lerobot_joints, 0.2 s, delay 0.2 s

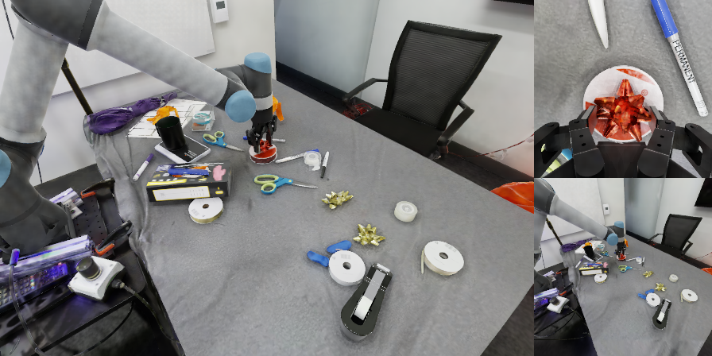R joints -195 -50 89 -129 -90 238, 687 -49 49, -1 0 -100, 96 29 -1, 57. Camera 271 -718 617, 39 62 -68, 82 -57 -5
{"j1.pos": -195.2, "j2.pos": -49.6, "j3.pos": 89.0, "j4.pos": -129.1, "j5.pos": -90.1, "j6.pos": 237.9, "grip.pos": 67}

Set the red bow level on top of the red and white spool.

{"j1.pos": -195.1, "j2.pos": -49.2, "j3.pos": 89.2, "j4.pos": -129.7, "j5.pos": -90.2, "j6.pos": 237.8, "grip.pos": 85}
